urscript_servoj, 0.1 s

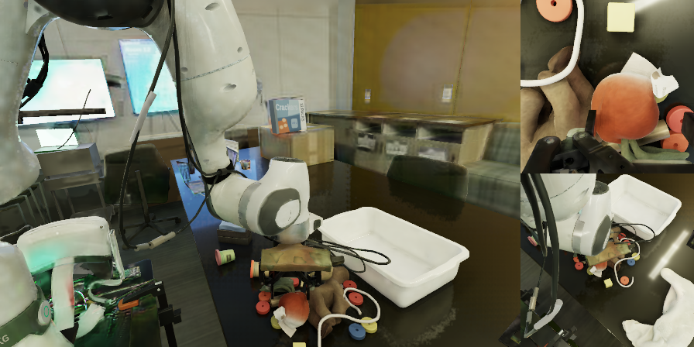R joints -23 35 20 -131 -34 160 -37, 499 16 76, -2 -1 -100, -89 46 2, 82. Camera 261 -432 555, 36 88 -30, 92 -40 -7
servoj([-0.3958, 0.6040, 0.3430, -2.2854, -0.5869, 2.7892, -0.6477])
rq_move(17)

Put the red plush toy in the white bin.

servoj([-0.3545, 0.6886, 0.2949, -2.2269, -0.6235, 2.8415, -0.6208])
